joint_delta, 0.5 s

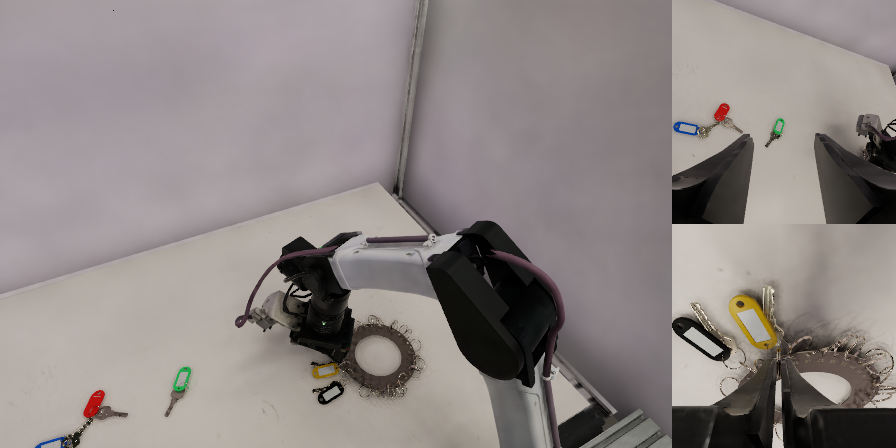R joints 20 114 79 -50 -5 -36, 342 -187 32, 9 12 -99, 82 -57 0, 6. L joints -5 44 49 -14 7 -29, 295 242 314, 96 -21 -20, -8 -87 49, 43. Camera -33 0 714, 67 -33 -66, -44 -90 0

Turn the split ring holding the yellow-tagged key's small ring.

R466383341703468656494 L452576394689647608477
